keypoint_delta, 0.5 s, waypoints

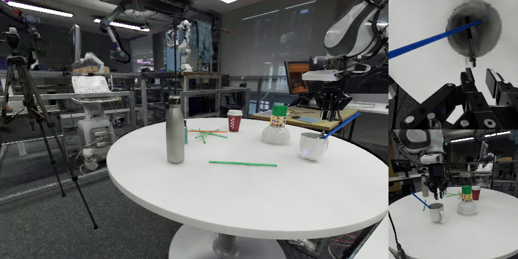R 525 143 723, 0 100 1, -29 -1 96, 23. Camera 312, 0 26 97, 100 -1 0

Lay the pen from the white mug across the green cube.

R494555498505500495495501501
